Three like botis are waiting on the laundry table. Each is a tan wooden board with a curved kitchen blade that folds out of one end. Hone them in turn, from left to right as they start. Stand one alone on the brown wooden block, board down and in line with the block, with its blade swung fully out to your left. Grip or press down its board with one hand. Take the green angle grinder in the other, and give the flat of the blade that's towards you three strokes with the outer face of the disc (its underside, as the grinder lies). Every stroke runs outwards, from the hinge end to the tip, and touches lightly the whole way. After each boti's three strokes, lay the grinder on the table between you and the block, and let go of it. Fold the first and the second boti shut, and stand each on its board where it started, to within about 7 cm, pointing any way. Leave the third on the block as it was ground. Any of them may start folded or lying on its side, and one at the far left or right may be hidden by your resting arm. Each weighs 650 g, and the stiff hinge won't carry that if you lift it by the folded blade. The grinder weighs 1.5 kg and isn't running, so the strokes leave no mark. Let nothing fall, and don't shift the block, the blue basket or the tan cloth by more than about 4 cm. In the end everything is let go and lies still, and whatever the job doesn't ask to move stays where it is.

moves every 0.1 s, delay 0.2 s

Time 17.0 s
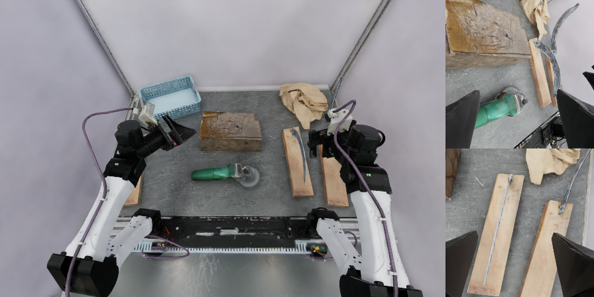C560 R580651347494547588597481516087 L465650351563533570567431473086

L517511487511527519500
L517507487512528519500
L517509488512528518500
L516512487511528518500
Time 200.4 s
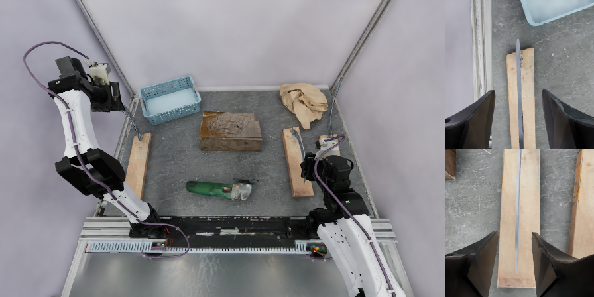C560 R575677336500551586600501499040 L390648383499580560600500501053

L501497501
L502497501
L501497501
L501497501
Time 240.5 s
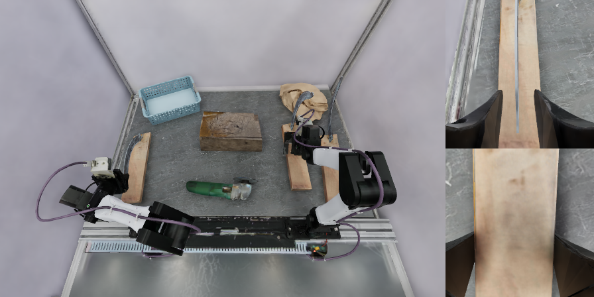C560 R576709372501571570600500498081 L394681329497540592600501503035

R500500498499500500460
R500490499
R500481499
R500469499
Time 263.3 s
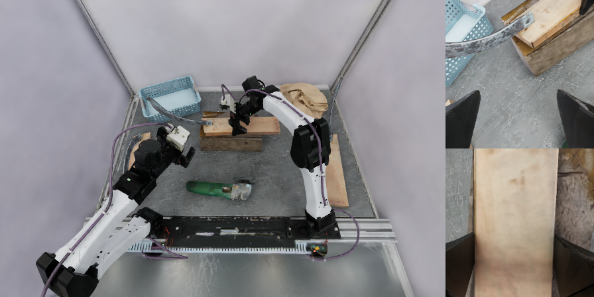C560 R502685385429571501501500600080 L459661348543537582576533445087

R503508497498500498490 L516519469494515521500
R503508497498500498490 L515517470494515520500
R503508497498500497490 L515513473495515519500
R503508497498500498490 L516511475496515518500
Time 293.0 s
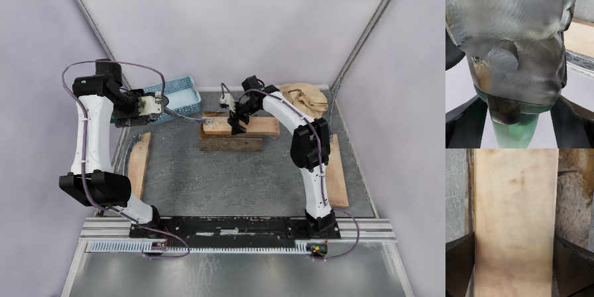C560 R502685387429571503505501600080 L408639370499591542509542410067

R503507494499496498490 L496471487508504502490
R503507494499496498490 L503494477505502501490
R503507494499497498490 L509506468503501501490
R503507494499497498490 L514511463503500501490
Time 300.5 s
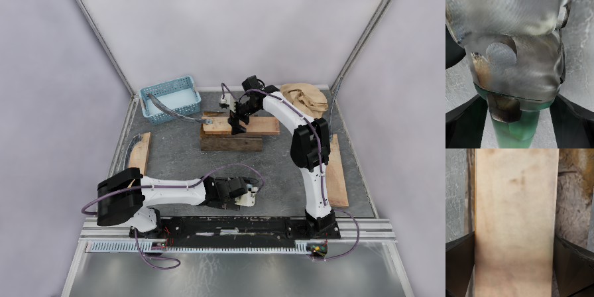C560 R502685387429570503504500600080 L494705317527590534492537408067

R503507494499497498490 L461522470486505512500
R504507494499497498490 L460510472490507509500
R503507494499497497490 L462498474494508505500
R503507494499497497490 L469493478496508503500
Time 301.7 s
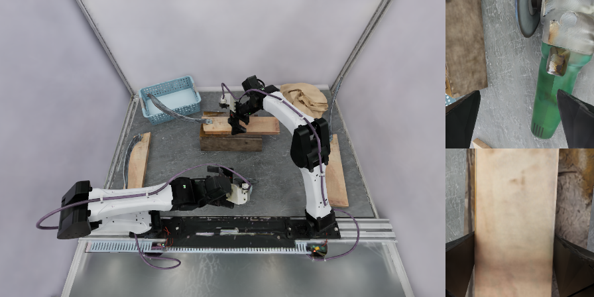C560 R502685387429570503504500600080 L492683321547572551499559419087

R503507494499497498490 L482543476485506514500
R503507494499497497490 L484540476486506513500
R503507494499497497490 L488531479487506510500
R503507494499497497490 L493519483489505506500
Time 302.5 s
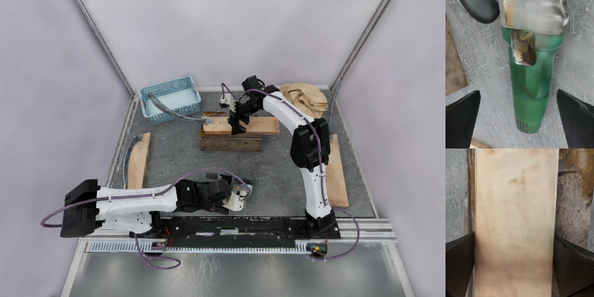C560 R502685387429570503504500600080 L487693315539583541487549414087

R503507494499497497490
R503507494499497497490 L501498501
R503507494499497497490 L501498502
R503507494499497497490 L501498502
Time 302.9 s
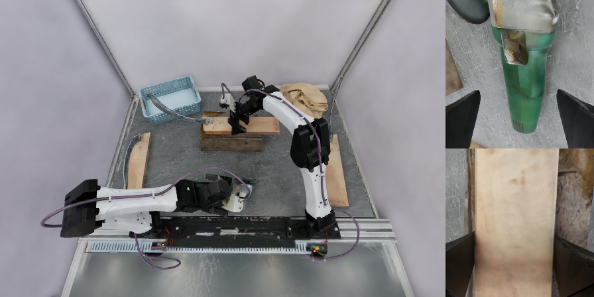C560 R502685387429570503504500600080 L487694314539583539486547413087

R504507494499497497490 L501498502
R503507494499497497490 L501498502
R503507494499497497490 L501498502
R503507494499497497490 L501498502
R504507494499497497490 L501498502
R504507494499497497490 L493486508501494493500
R503507494499497497490 L486473515501488487500
R503507494499497497490 L480462521502484482500
R503507494499497497490 L475459523502482480500
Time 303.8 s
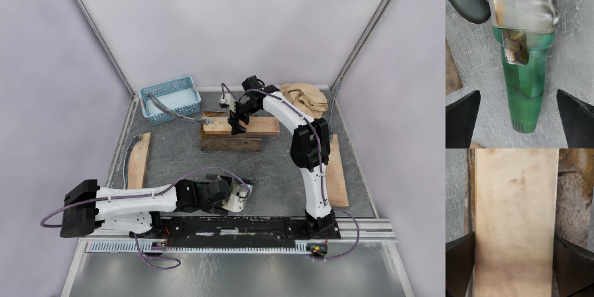C560 R502685387429570503504500600080 L486689317544579542495549413087

R504507494499497497490 L474467521502483482500
R504507494499497497490 L475473520501483483500
R503507494499497497490 L477477522501484482500
R503507494499497497490 L479480523501484481500
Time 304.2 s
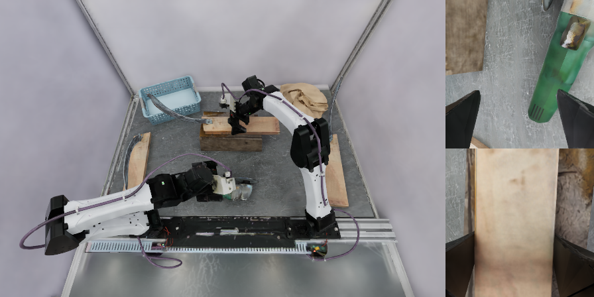C560 R502685387429570503504500600080 L480676325550568554520551417087

R504507494499497497490 L482481526502484480500
R503507494499497497490 L487479529504485479500
R503507494499497497490 L489478533506485477500
R503507494499497497490 L489477535507485477500
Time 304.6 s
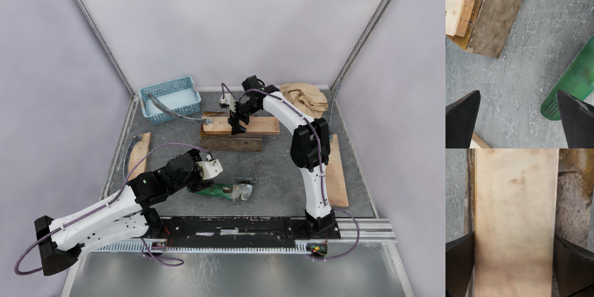C560 R502685387429570503504500600080 L471670334549557566548547425087

R504507494499497497490 L487477536508485476500
R504507494499497497490 L487474536509485476500
R503507494499497497490 L484474536509485476500
R503507494499497497490 L483473536510485476500
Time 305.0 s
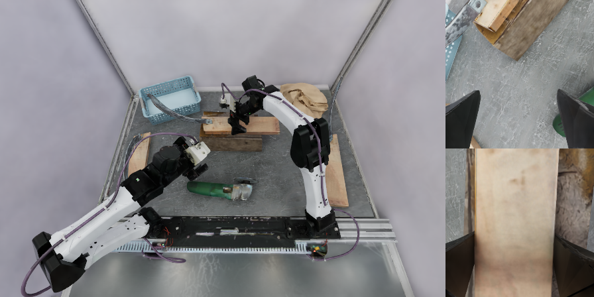C560 R502685387429570503504500600080 L465666344544546577567540437087

R504507494499497497490 L480472535510485476500
R503507494499497497490 L479473534510485476500
R504507494499497497490 L478472533510486476500
R503507494499497497490 L477473533510486476500
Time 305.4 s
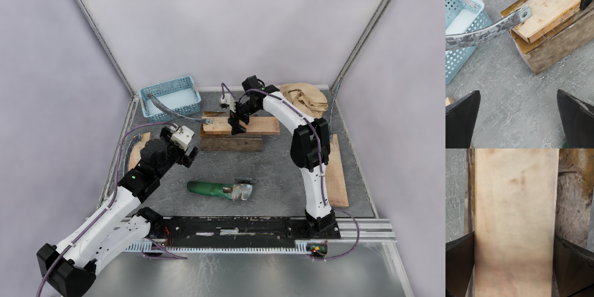C560 R502685387429570503504500600080 L456659354536532588585527455087

R503507494499497497490 L476473533510486476500
R504507494499497497490 L475471532511486476500
R503507494499497497490 L474469532512487476500
R503507494499497497490 L473466533513487476500
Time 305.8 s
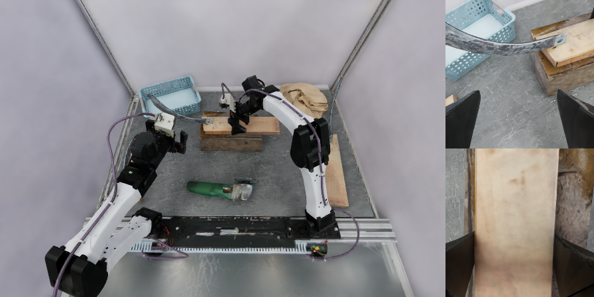C560 R502685387429570503504500600080 L447655363524522595596510473087

R503507494499497497490 L483469525512492482500
R503507494499497497490 L485465524514493483500
R504507494499497497490 L486462523515494485500
R503507494499497497490 L482461524515493485500
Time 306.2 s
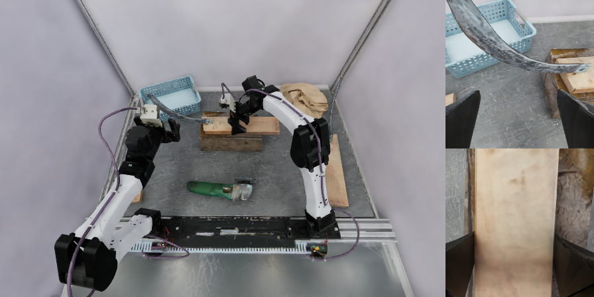C560 R502685387429570503504500600080 L439653372513515598599492488087

R503507494499497497490 L486465519513495489500
R504507494499497497490 L489468516512496491500
R503507494499497497490 L490471514511497493500
R503507493499497497490 L488474515509497495500
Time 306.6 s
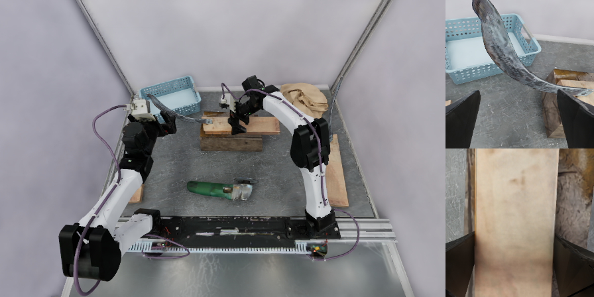C560 R502685387429570503504500600080 L435650377507509599598481494087

R503507494499497497490 L488476514508497496500
R504507494499497497490 L490476512508498497500
R503507494499497497490 L492477511508498497500
R503507494499497497490 L491478511508498497500
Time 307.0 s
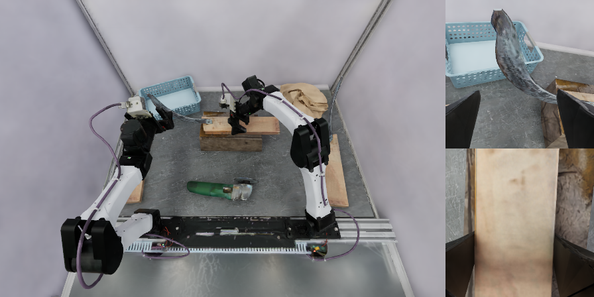C560 R502685387429570503504500600080 L432649380504508600597477498087

R503507494499497497490 L491478511508498498500
R504507494499497497490 L492478509507498498500
R504507494499497497490 L495478507507499499500
R504507494499497497490 L496478506507500500500
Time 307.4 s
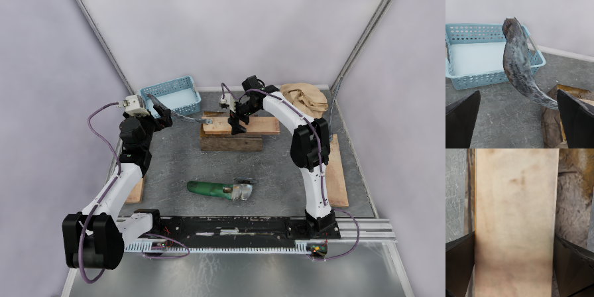C560 R502685387429570503504500600080 L430650381502508600597475500087

R503507494499497497490 L496479505507500500500
R503507494499497497490 L497480505507500501500
R503507494499497497490 L497480505507500501500
R504507494499497497490 L499482505506500501500
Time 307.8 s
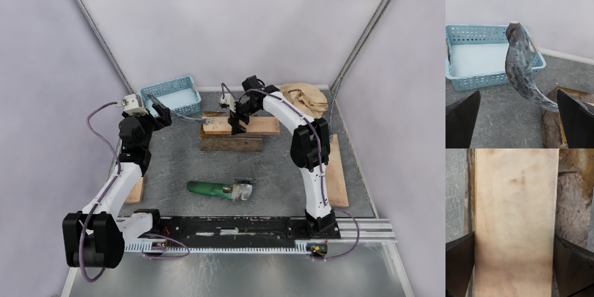C560 R502685387429570503504500600080 L430648382501507600597474501087

R503507494499497497490 L499487503504500501500
R503507494499497497490 L500494501
R504507494499497497490
R504507494499497497490 L500503500
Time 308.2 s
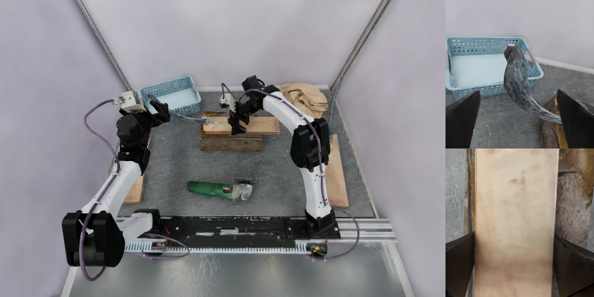C560 R502685387429570502504500600080 L429643383501501600597474499087

R503507494499497497490 L500503500
R503507494499497497490 L500503500
R503507494499497497490 L500503499
R503507494499497497490 L500503499
R503507494499497497490 L500503499
R504507494499498497490 L500503500
R504507494499497497490 L500503499
R503507494499497497490 L500503499
R503507493499497497490 L499505511499501500500
R503507494499497497490 L499506524
R504507494499498497490 L501504532
R504507494499498497490 L504496534
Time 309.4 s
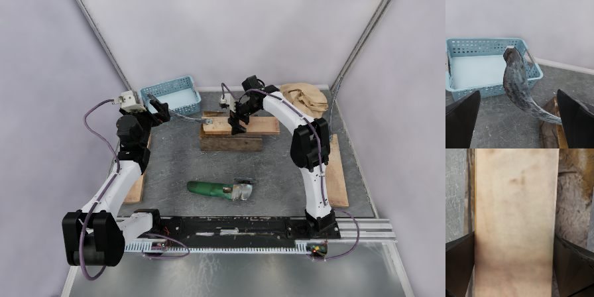C560 R502685387429570502504500600080 L429646385501503600597474500087

R504507494499497497490 L513484522504501501500
R504507494499498497490 L522477512506501501500
R504507494499498497490 L531469504505501508500
R503507493499497497490 L536463502504500515500
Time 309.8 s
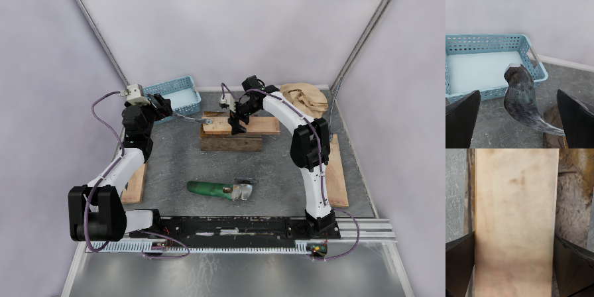C560 R502685387429570502504500600080 L431647393503506600597474499087

R503507494499497497490 L533460501502499522493
R503507494499497497490 L532460500502499525493
R504507494499498497490 L537458500502501526487
R504507494499498497490 L542461499502502526492
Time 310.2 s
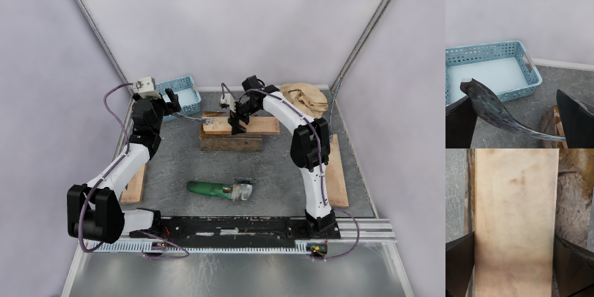C560 R502685387429570502504500600080 L441638394500504600600495500080

R503507494499497497490 L543466500501502526487
R503507494499497497490 L545473500500502527492
R504507494499498497490 L546478500499502527487
R503507494499498497490 L548482500498503527492
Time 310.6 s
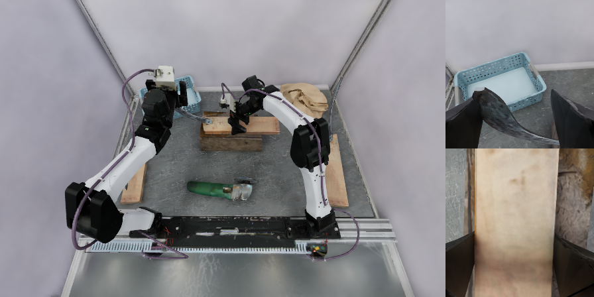C560 R502685387429570502504500600080 L452628394499501600598520501066

R504507494499498497490 L550486499498503527487
R504507494499497497490 L551491499497503528492
R504507494499497497490 L553497499497502528494
R503507494499498497490 L555502499496502529500
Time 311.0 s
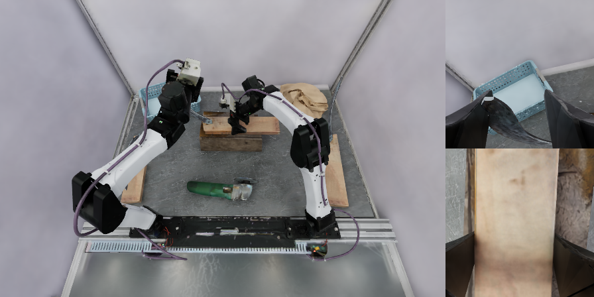C560 R502685387429570502504500600080 L463621394499499600591541501053

R503507494499498497490 L541506498496502521500
R503507494499497497490 L542509499496502521500
R504507494499497497490 L543512499496502522500
R503507494499497497490 L539511499496502518500
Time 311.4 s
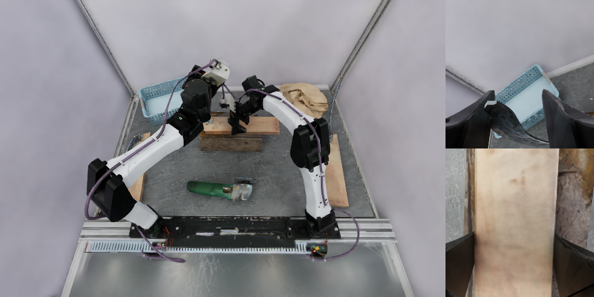C560 R502685387429570502504500600080 L475620394499499600579561501053

R503507493499498497490 L532512498497504512500
R504507494499498497490 L517512498497503507500
R504507494499497497490 L508509490497502504500
R504507494499498497490 L506507481497502502500
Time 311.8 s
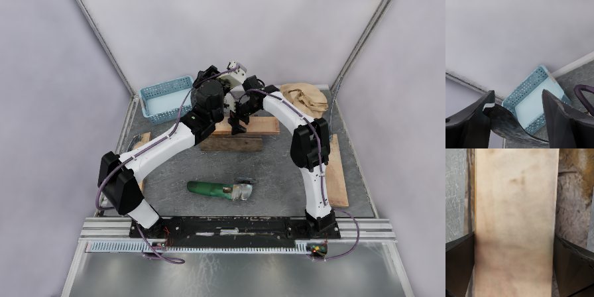C560 R502685387429570502504500600080 L482620394499499600570571501053

R503507493499497497490 L504506473497502501500
R503507494499497497490 L502506468497502500500
R503507494499498497490 L500505468497502499500
R503507494499498497490 L498505473497501499500
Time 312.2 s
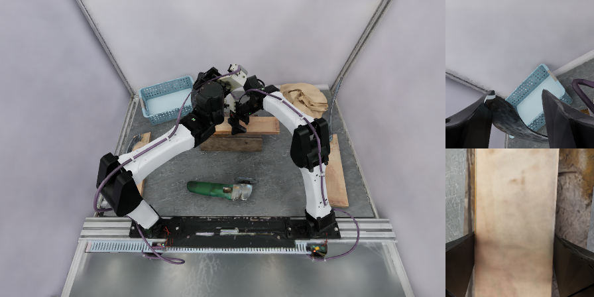C560 R502685387429570502504500600080 L483619390501499600570572500053

R504507494499498497490 L496506478497500499500
R504507494498498497490 L495506481497499498500
R504507494498498497490 L496506482497499498500
R503507494499498497490 L496505482497499497500
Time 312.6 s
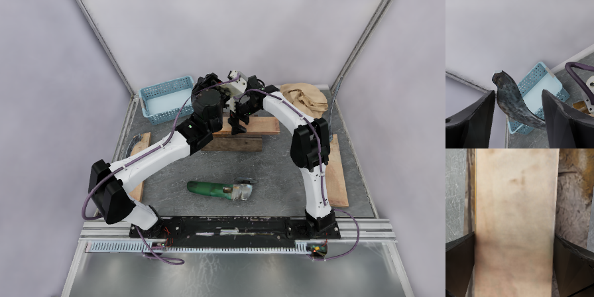C560 R502685387429570502504500600080 L483619384503500600569572498053

R503507494499498497490 L496505482498499497500
R503507494499498497490 L496505483498499498500
R504507494499498497490 L496506486
R504507494498498497490 L498505489
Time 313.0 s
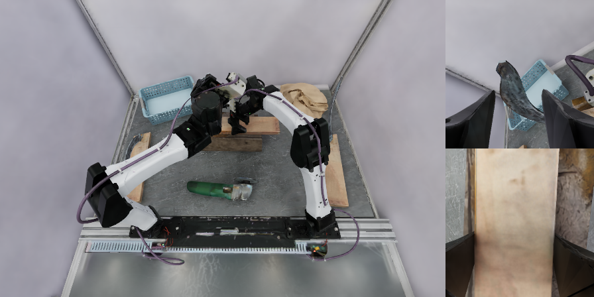C560 R502685387429570502504500600080 L482619382502500600570571498053

R504507494499498497490 L498505491
R503507494499498497490 L498505491
R503507494499498497490 L499505491
R504507494499498497490 L499505491
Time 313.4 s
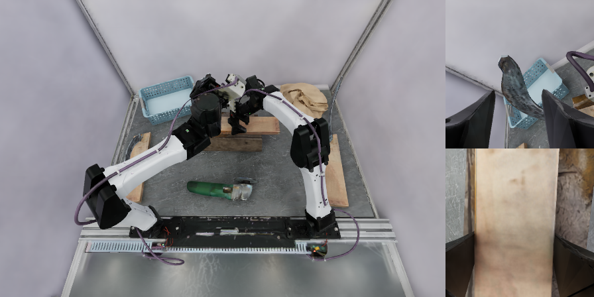C560 R502685387429570502504500600080 L482619381502500600570571499053

R503507494499498497490 L499504493
R504507494499498497490 L498503496
R504507494499498497490 L499503499
R503507494499498497490 L500503500
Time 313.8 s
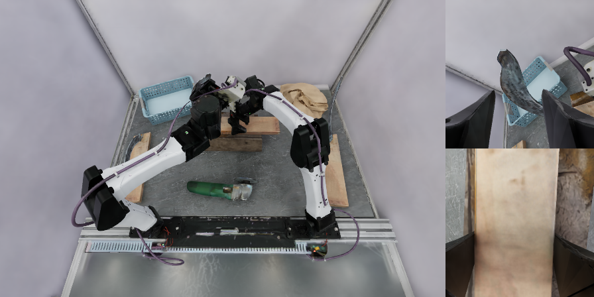C560 R502685387429570502504500600080 L481619379502501600571570498053

R504507494498498497490 L500502500
R504507494499498497490
R503507494499498497490
R503507494499498497490
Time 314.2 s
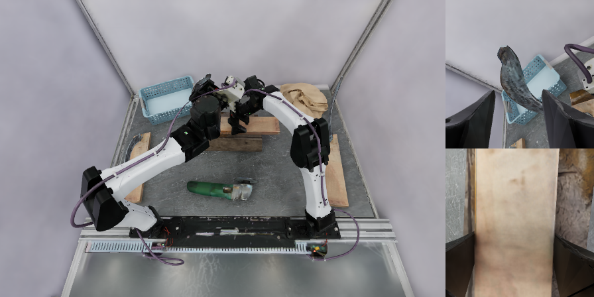C560 R502685387429570502504500600080 L481620379501502600571570498053

R504507494499498497490
R504507494498498497490
R504507494498498497490 L503511490496505503534
R503507493498498497490 L505522480491509505534
R503507494499498497490 L506525476490510506525
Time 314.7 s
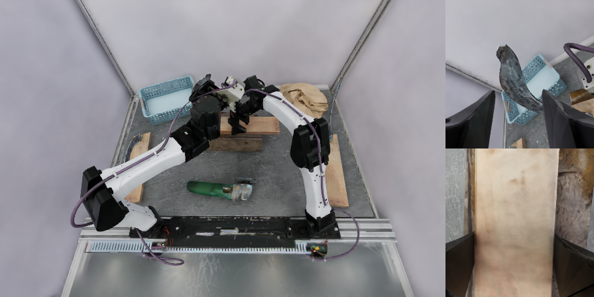C560 R502685387429570502504500600080 L481621379501502600571571497061

R503507494499498497490 L507527473488512507500
R504507494498498497490 L507531473488513508500
R504507494498498497490 L507536474487513509500
R503507494499498497490 L508540473486513509500
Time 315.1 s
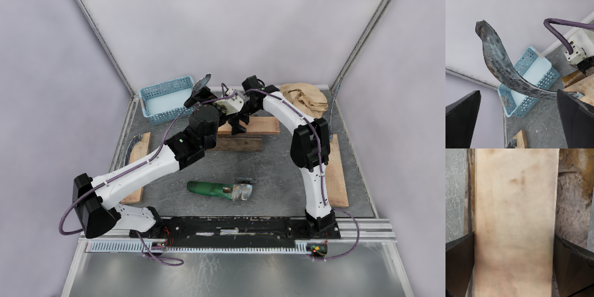C560 R502685387429570502504500600080 L481629369512514598564575482086

R503507494499498497490 L508539472486514509500
R503507493498498497490 L508539472486513508500
R504507494498498497490 L506540470486514509500
R504507494498498497490 L506539469486514508500
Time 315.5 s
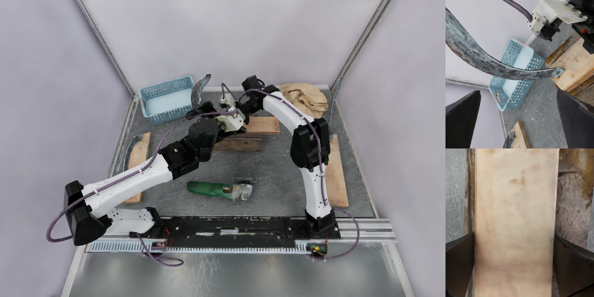C560 R502685387429570502504500600080 L482638361521526594554577467086

R503507493499498497490 L505535471487512507500
R503507494499498497490 L504535469487512508500
R504507494498498497490 L504534467486513508500
R504507494498498497490 L502533470487512508500
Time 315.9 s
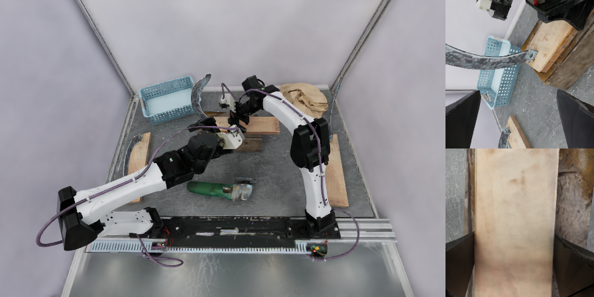C560 R502685387429570502504500600080 L483649351531540587542576450086

R503507493498498497490 L502533468486512508500
R503507493499498497490 L502534466486512507500
R503507494499498497490 L502530469487511507500
R504507494498498497490 L502532467487512507500
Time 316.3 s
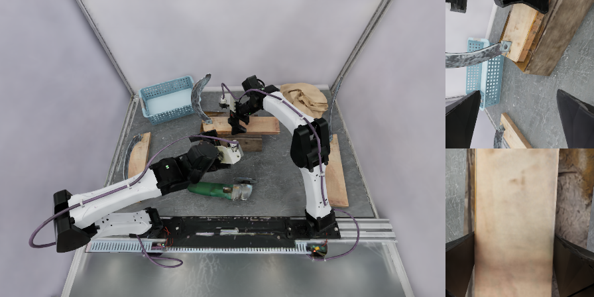C560 R502685387429570502504500600080 L483656343536550579531573439086

R504507494498498497490 L502532467486512507500
R503507493498498497490 L502529471488511506500
R503503493498498497490 L504532471487511507500
R503499494498498497490 L505535471487511507500
